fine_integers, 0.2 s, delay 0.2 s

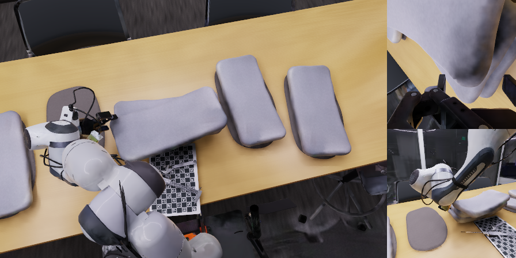R 573 267 144, 44 -63 -64, -23 61 -76, 75. Camera -5 -5 1299, 42 -5 -91, -7 -100 2
57325,26676,14442,-5791,25180,-11287,7541

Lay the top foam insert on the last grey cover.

48945,27805,13297,-5163,21048,-17762,8760
